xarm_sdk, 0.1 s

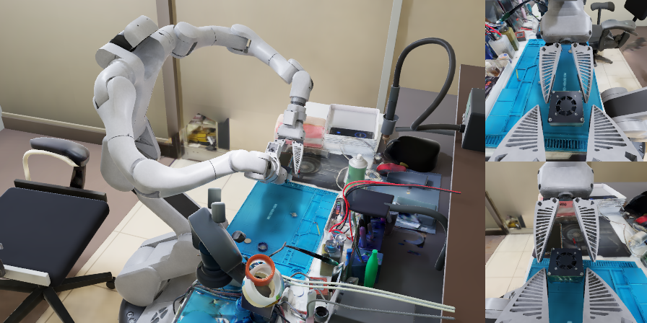R 473 76 90, 1 76 -64, 100 -1 0, 69. L 474 115 100, 0 -68 -74, -100 1 -1, 92. Camera 887 -1467 1244, -28 78 -56, 94 34 0
right.set_servo_cartesian([472.8, 75.8, 90.4, -179.9, -49.9, 89.4])
right.set_gripper_position(489)
left.set_servo_cartesian([474.4, 114.7, 100.2, -179.3, -42.5, -90.9])
left.set_gripper_position(649)

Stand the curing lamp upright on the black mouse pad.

right.set_servo_cartesian([472.8, 75.8, 90.3, -179.8, -49.9, 89.5])
right.set_gripper_position(376)
left.set_servo_cartesian([473.3, 116.3, 96.4, -179.7, -42.0, -90.3])
left.set_gripper_position(639)
